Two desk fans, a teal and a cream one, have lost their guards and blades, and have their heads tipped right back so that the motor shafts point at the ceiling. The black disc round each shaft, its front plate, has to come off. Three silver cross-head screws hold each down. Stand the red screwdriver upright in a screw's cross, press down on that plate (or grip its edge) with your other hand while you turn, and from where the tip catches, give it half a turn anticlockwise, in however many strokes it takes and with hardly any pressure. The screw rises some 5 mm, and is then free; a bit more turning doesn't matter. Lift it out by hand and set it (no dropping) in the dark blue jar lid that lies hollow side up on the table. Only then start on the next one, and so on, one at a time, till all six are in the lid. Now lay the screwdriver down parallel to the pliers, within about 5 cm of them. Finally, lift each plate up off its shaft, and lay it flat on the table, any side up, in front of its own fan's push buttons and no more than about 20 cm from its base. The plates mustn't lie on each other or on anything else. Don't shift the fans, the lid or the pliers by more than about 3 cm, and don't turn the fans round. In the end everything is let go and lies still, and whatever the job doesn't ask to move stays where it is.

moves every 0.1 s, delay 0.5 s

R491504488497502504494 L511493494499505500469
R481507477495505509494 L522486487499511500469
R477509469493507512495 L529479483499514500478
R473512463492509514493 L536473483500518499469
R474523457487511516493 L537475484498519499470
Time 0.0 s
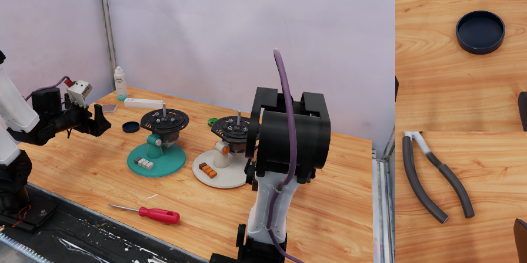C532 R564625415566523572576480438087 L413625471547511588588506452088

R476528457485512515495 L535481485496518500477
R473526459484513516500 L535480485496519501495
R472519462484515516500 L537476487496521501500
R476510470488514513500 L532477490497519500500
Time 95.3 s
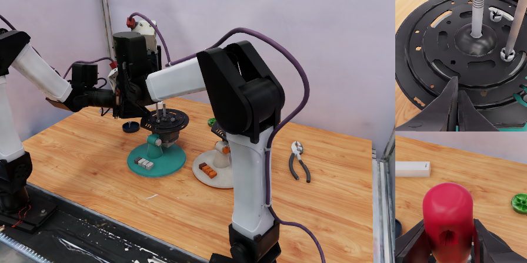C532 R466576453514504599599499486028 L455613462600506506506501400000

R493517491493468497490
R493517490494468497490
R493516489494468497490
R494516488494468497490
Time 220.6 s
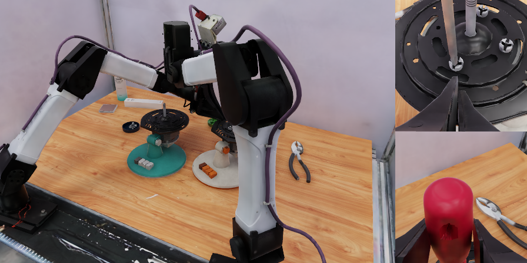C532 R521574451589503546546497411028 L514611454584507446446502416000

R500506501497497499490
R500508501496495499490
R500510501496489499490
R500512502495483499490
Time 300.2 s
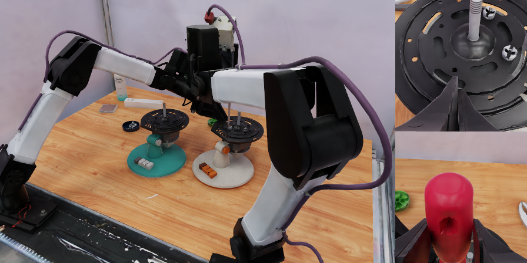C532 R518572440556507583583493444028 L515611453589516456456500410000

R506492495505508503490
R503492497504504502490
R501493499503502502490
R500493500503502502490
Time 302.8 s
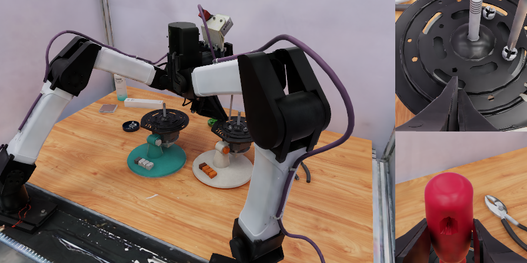C532 R520571439579503561561500421028 L515611453589516456456500410000

R501502499
hold
hold
hold
hold
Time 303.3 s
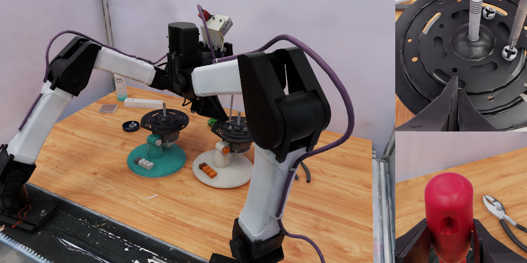C532 R520571439579503561561499421028 L515611453589516456456500410000

R500501500
R500501501
R500502501
R499503501
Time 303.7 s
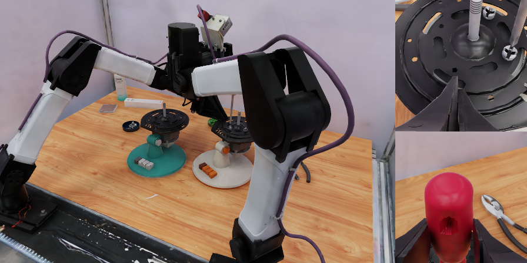C532 R520571439579503561561498421028 L515611453589516456456500410000

R499504502
R499504502499500500490
R499505502
R499506503
R498506503
R498506504499500500490
R498507504
R498508505499500499490
R498507504
R498505503
R499503502
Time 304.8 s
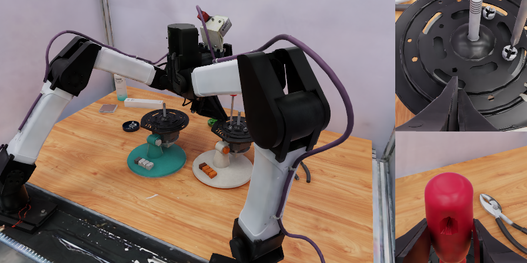C532 R520572439579503561561496421028 L515611453589516456456500410000

R499503502
R499503502
R499503502
R499503502
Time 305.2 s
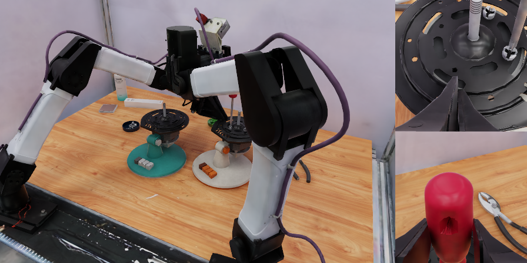C532 R520574440579504561561494421028 L515611453589516456456500410000

R499502501
hold
hold
hold
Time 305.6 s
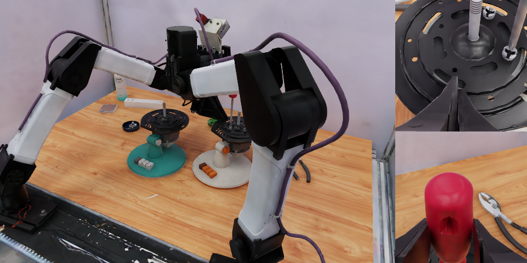C532 R520574440579503561561495421028 L515611453589516456456500410000

R499502501
R499503501499499500490
R499504501498497500490
R499506501497495499490
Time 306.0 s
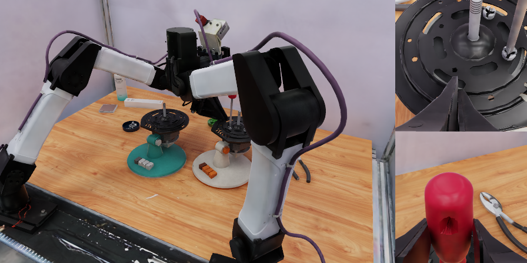C532 R520574440579503561561495421028 L515611453589516456456500410000

R498508501496489500490
R498509501496484500490
R498510501495477500490
R497511502495472500490
R495512502494470500490
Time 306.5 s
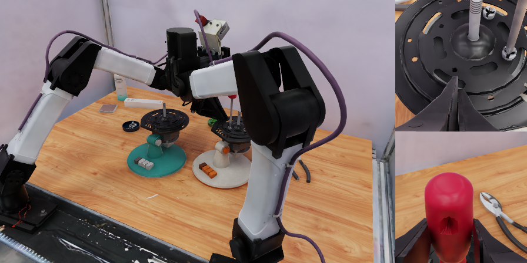C532 R520575440579503561561495421028 L515611453589516456456500410000

R494513503493468500490
R493514503493468500490
R493515502492467500490
R492515501492467500490
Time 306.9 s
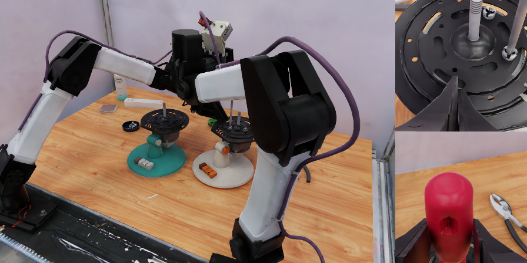C532 R520574440569504572572496431028 L515611453589516456456500410000

R491516500492467500490
R490517499492467500490
R490517498493467501490
R489517497493467501490
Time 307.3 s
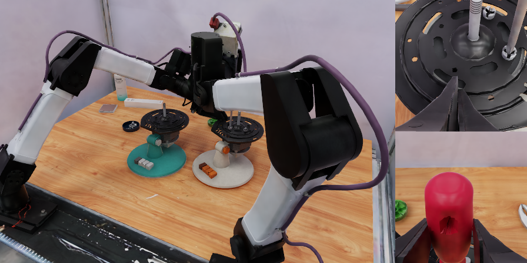C532 R521574440547504588588498453028 L515611453589516456456500410000

R489517496493467501490
R488516495494467501490
R488515494494467501490
R488514493494467501490
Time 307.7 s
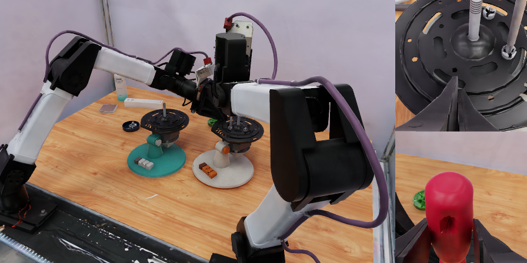C532 R521574441521506598598500479028 L515611453589516456456500410000

R488513494495467501490
R488512494495466501490
R489511494495466501490
R489510493496466501490
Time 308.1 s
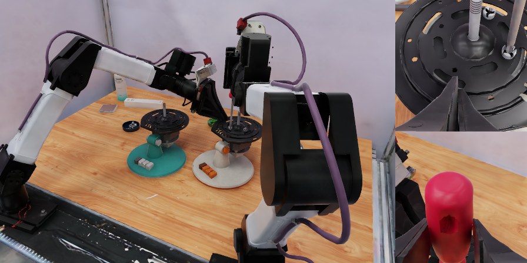C532 R522574441493506600600502507028 L515611453589516456456500410000

R489509492497466501490
R490508492497467501490
R490507491498467501490
R491503491499467500490
